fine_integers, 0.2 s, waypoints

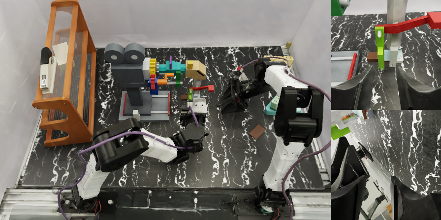R 331 -180 112, 0 81 -59, -17 -58 -79, 37. L 332 -67 127, 100 -2 1, -2 -100 -1, 32. Camera -172 -4 921, 52 4 -85, 2 -100 -4
33148,-17980,11200,-21977,1889,890,3743,33195,-6661,12733,22082,-323,22324,3237

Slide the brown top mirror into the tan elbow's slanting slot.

33167,-17978,11212,-21958,1892,894,3805,32342,-6514,13316,21996,-127,22543,3276
